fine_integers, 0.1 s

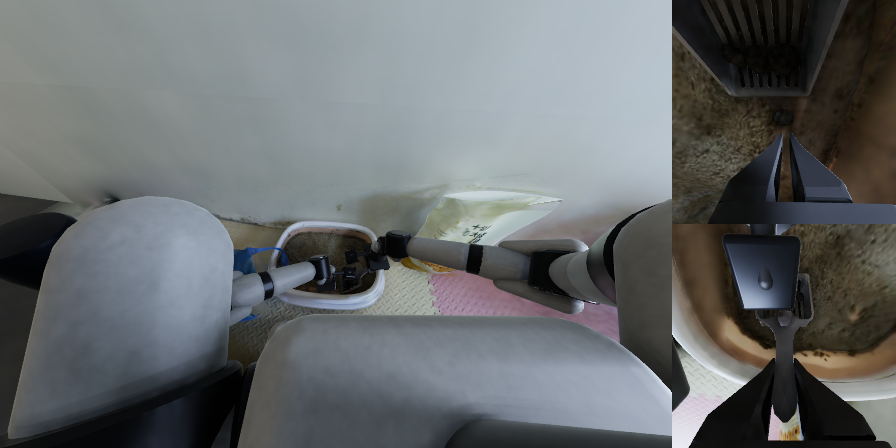R 433 -80 131, 4 8 -100, 99 12 5, 21. L 401 81 33, 2 -11 -99, -99 -12 -1, 9. Base. Camera 64 59 753, 69 -1 -72, 0 -100 1
43270,-7973,13105,-20590,-23353,-1374,2146,40112,8079,3300,23006,-20403,1365,865,0,0,0

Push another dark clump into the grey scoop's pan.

42976,-7841,12637,-20548,-23319,-1356,0,40220,8085,3294,23015,-20439,1385,807,0,0,-1
